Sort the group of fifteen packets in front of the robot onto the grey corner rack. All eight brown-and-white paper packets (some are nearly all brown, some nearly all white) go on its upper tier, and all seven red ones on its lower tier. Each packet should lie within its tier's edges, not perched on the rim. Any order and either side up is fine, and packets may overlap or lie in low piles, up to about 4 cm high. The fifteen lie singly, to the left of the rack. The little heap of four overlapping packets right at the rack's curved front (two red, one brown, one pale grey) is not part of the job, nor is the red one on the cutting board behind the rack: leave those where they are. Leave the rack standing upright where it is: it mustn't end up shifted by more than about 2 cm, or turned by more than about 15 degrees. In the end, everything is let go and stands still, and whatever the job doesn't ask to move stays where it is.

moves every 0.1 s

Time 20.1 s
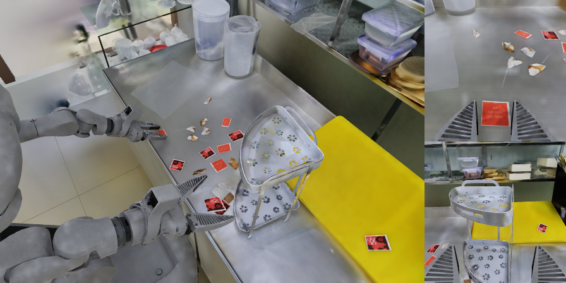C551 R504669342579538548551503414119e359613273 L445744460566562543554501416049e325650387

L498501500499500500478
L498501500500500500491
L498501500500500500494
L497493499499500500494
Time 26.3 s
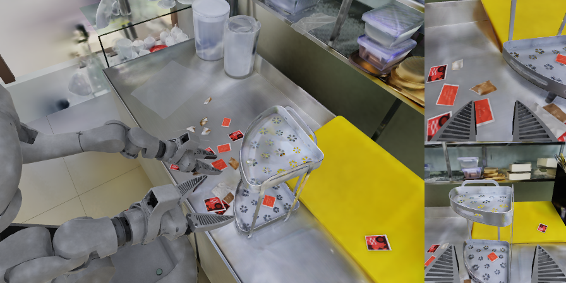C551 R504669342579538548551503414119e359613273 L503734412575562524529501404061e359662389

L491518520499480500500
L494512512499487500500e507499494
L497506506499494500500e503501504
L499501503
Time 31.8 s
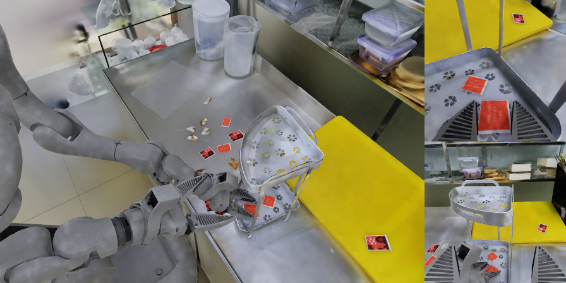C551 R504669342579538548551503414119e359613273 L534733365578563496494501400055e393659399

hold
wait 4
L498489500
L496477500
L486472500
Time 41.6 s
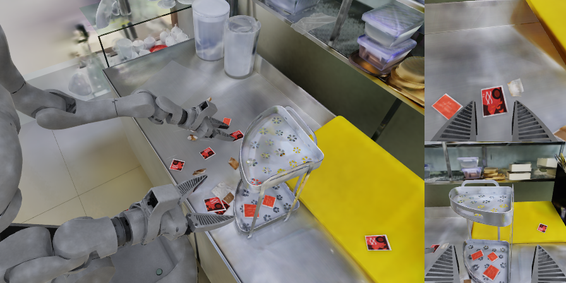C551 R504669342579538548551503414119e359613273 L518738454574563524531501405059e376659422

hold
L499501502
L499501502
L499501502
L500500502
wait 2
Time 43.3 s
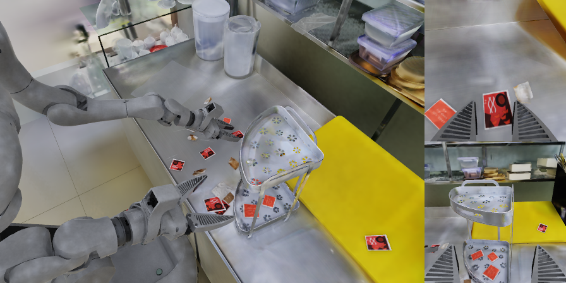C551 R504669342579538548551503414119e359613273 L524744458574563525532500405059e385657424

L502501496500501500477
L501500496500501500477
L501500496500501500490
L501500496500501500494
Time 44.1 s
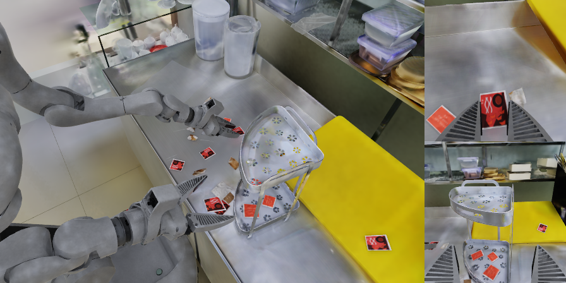C551 R504669342579538548551503414119e359613273 L524736456574563525531501405042e383658423

L494484500
L496497501
L497502502
L498501502
L498501502
L498502502
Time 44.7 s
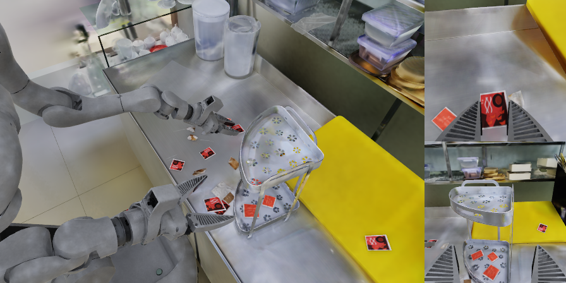C551 R504669342579538548551503414119e359613273 L523733456574563525531501405042e381658423

L498501501
hold
hold
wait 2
L497497489500504500507
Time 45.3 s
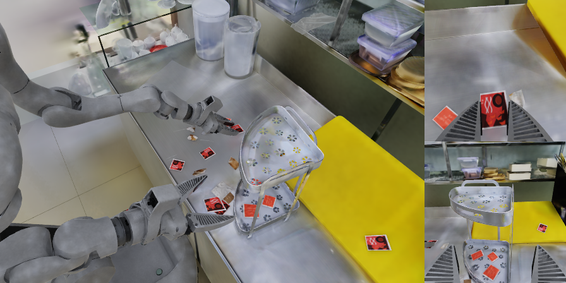C551 R504669342579538548551503414119e359613273 L522734456574563525532501405042e381658423

L494495477500509500500
L489492453500517500500
L484489438500522500500
L480487432500525500500
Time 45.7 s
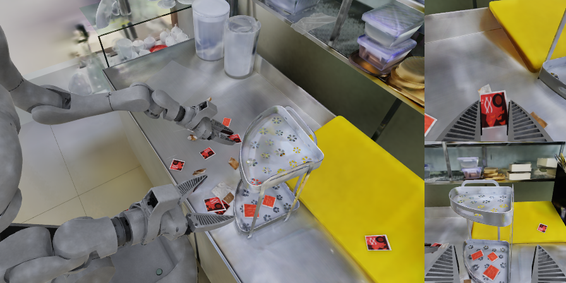C551 R504669342579538548551503414119e359613273 L518729436578562505507500400042e372657427

L479487432500525501500
L480487432501525501500
L481486432501525500500
L490487437501523500500
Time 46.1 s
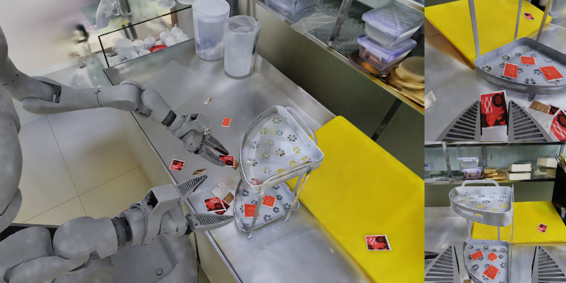C551 R504669342579538548551503414119e359613273 L511724411575563481476500403042e367654434

L501487441501521500500
L523489450501514499500
L539493459501509499500
L552496464500504499500
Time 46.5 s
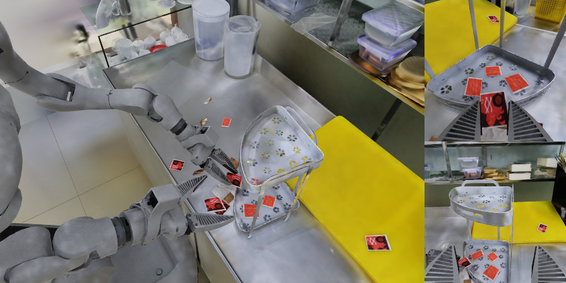C551 R504669342579538548551503414119e359613273 L519722388569564465455500411042e381652435

L559497469e559497477
L548507477
L534517481
L519524490
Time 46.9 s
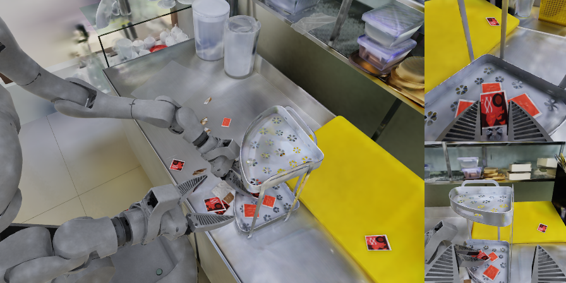C551 R504669342579538548551503414119e359613273 L535728380569563465455500411042e398651428

L511522494
L505512497500501499514
L503503498500501499511
L502499498501501500506
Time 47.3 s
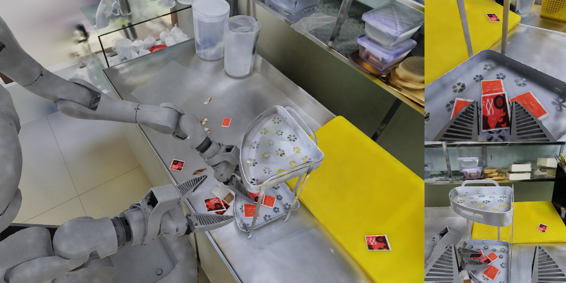C551 R504669342579538548551503414119e359613273 L537733380569563465455500411052e401651426

L501499497
L500499497
L500499498
hold
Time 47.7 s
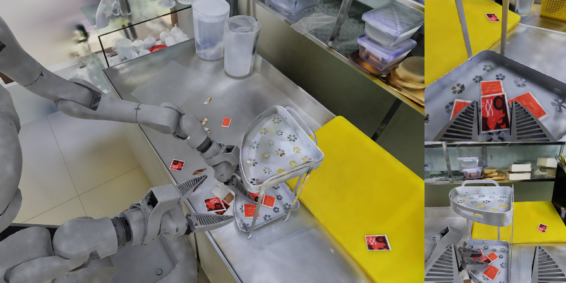C551 R504669342579538548551503414119e359613273 L537732379569563465454500411052e401650426

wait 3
L498489500
L497479501
L489475507
L481474512
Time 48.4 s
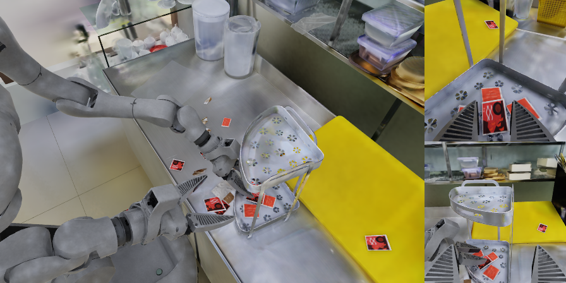C551 R504669342579538548551503414119e359613273 L535723380569563465454501411052e397651429

L465484518
L453494523
L445506533499493501500
L443511540499486501500
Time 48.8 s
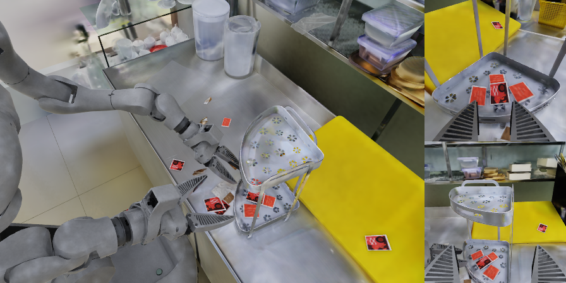C551 R504669342579538548551503414119e359613273 L519719392572562469460501408052e378654432

L447520541500477502500
L454525541499470502500
L461527536498467501500e451518437
L467527534498466501500
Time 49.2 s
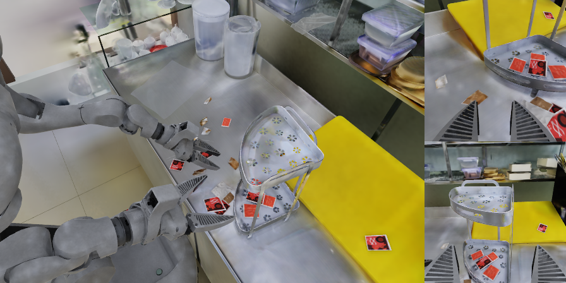C551 R504669342579538548551503414119e359613273 L503727411578562503501502400052e357660416

L472524531498466500500
L473523535498466500500
L475521532498469500500
L478519529498472500500
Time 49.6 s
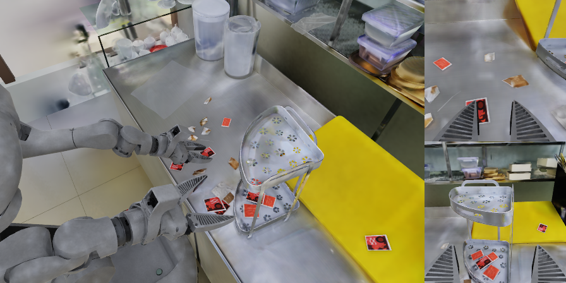C551 R504669342579538548551503414119e359613273 L493735425569562536545501411052e353662393

L485514521499480500500
L490510515499487500500
L494505509499493500500
L496503504
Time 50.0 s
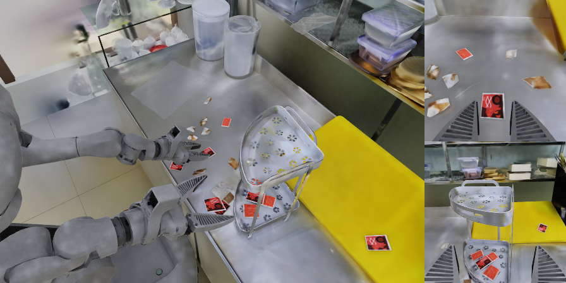C551 R504669342579538548551503414119e359613273 L490738430563563546558500419052e356662386

L497502502
L496502502
L496502503
L497502503
L498501502
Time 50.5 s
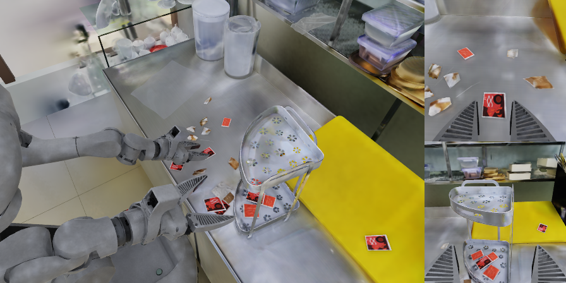C551 R504669342579538548551503414119e359613273 L490738430563563546559500419052e356662386

hold
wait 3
L508506507
L517512513
L517510511
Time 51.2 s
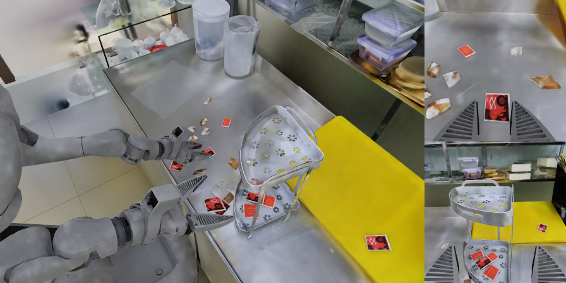C551 R504669342579538548551503414119e359613273 L492742433562563547560501420052e359662388

L512506505
L506504501e504502512
L504502500e502501511
L502501501
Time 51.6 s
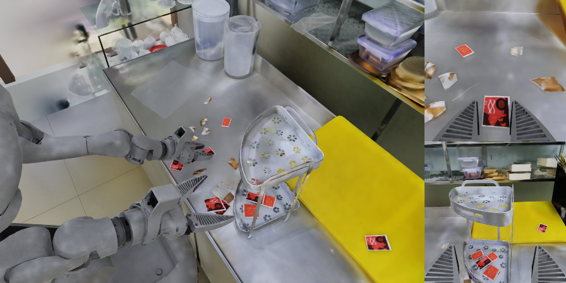C551 R504669342579538548551503414119e359613273 L494744434562563546560500420052e361663391

L502500500
L502500498501501500481
L502500498501501500481
L502500497500501500491
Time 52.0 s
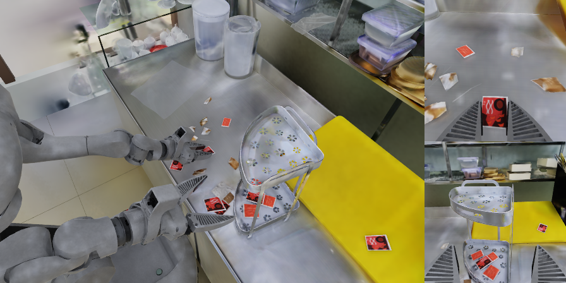C551 R504669342579538548551503414119e359613273 L494744435562562547560500420040e361663392

L502500498500501500494
L501492497500501500494e498500505
L500484496500501500494e495500504
L497475498500500500504
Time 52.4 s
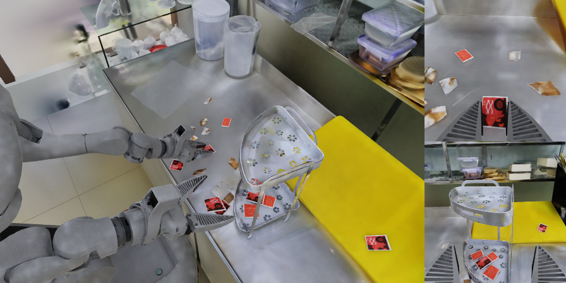C551 R504669342579538548551503414119e359613273 L494741434563562546559500419039e360663393

L494473496
L495484496
L497496498
hold
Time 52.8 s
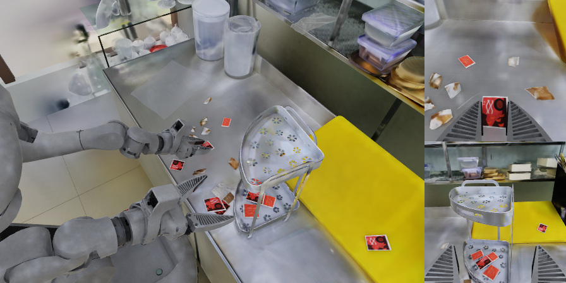C551 R504669342579538548551503414119e359613273 L493734433563563546559500419039e358662391

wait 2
L502498487500503501507
L505495475500505500500
L508491456501510500500
L510488440501514500500
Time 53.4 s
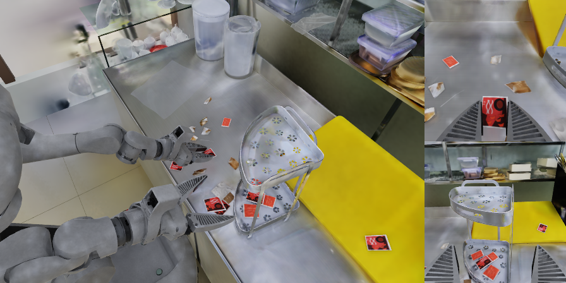C551 R504669342579538548551503414119e359613273 L496731419567563539550500414039e357662390

L511487432500516500500
L511487433500515500500
L511487432500515500500
L512486432500516500500
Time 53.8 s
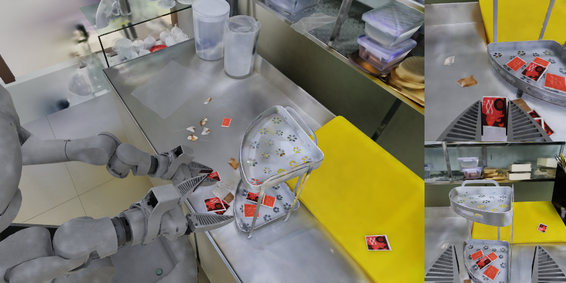C551 R504669342579538548551503414119e359613273 L500726389574563523530500404039e358662389

L517485435501516500500
L521485438501515500500
L531489454501511500500
L540492470501508500500
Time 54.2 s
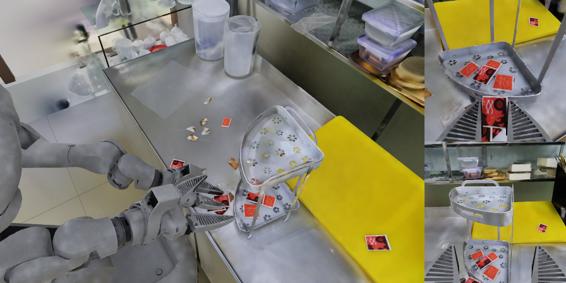C551 R504669342579538548551503414119e359613273 L507722368577563510512500401039e366663389

L553495487500505499500
L562498498
L554507505
L543514504
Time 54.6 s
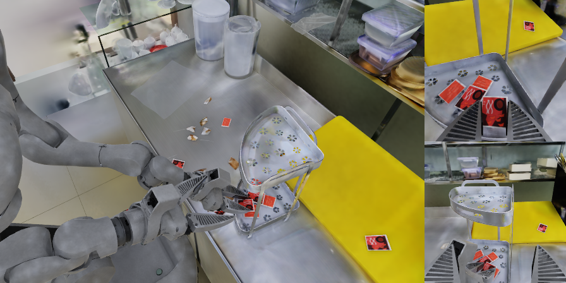C551 R504669342579538548551503414119e359613273 L527724365577563507508501400039e386660390

L525521503
L515521502
L507512501500500499514e511497509
L504502501500500499511e506499508
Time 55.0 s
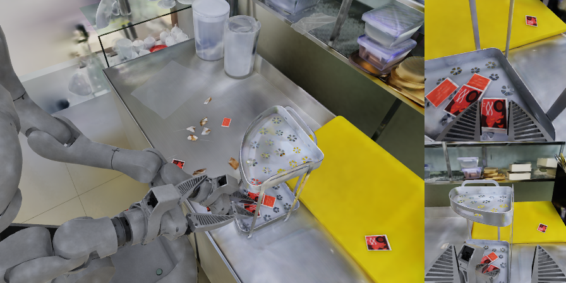C551 R504669342579538548551503414119e359613273 L533732364577563506508500400044e393658392

L503498504501500499506
L502499503
L502498501
L502498501
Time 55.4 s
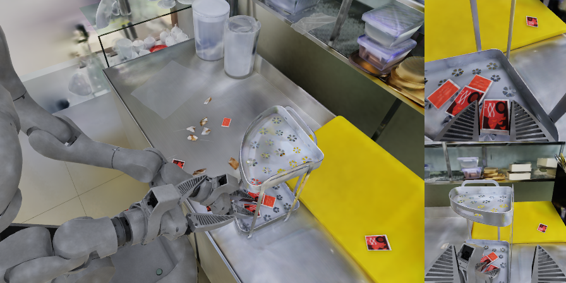C551 R504669342579538548551503414119e359613273 L533732365578563506508501400049e394658393

L502499501
hold
hold
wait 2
L498489500
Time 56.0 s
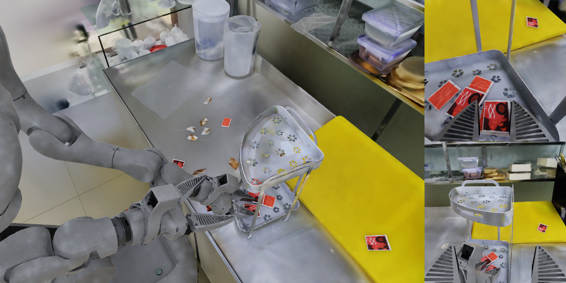C551 R504669342579538548551503414119e359613273 L534731366578562507508501400049e393659393

L495479500
L483476498
L474478497
L457488497500500501510e463510503
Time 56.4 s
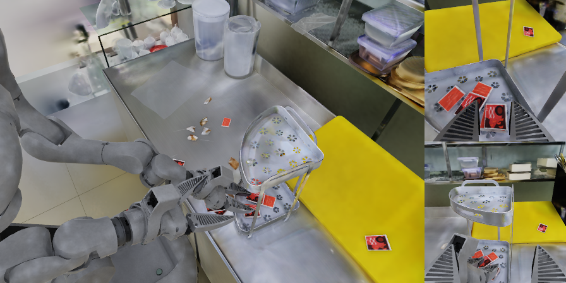C551 R504669342579538548551503414119e359613273 L529721365578562506508500400049e388660392

L443497497500500501510e450510504
L435507506501502502506
L434511516501503502500
L439515531501506501500
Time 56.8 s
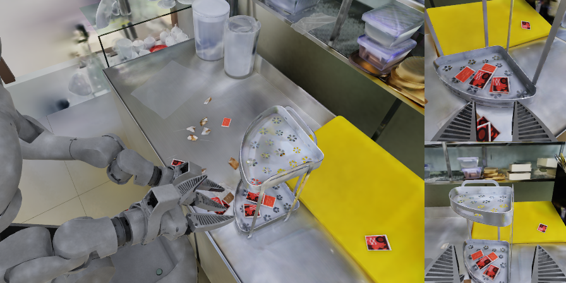C551 R504669342579538548551503414119e359613273 L505720369578562504505500400059e364663399

L444519543500507501500
L449520550501508501500
L451520549501509501500
L452520551501509501500
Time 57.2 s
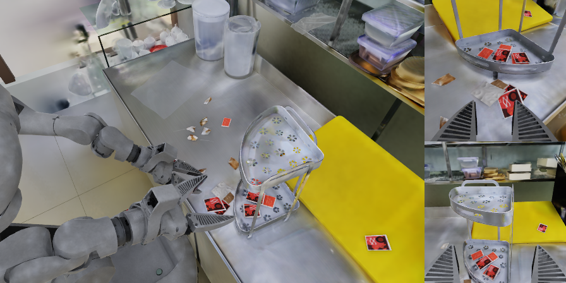C551 R504669342579538548551503414119e359613273 L486727389578562495494500400059e344655419

L452520550501508501500e457466539
L452520549501508501500e462463534
L451522546500509501500
L455520544501509502500
